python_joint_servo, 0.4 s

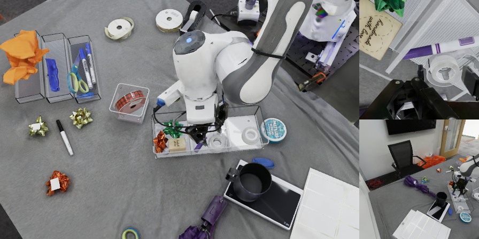R joints 4 32 -2 -121 34 147 -119, 556 51 48, -2 28 -96, -100 0 2, 57. Camera 863 257 863, -30 -34 -89, -75 66 0
arm.servo_j([0.064, 0.553, -0.037, -2.109, 0.601, 2.565, -2.083])
arm.gripper.move(0.057)

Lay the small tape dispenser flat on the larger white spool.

arm.servo_j([0.057, 0.571, -0.024, -2.102, 0.613, 2.579, -2.103])
arm.gripper.move(0.056)
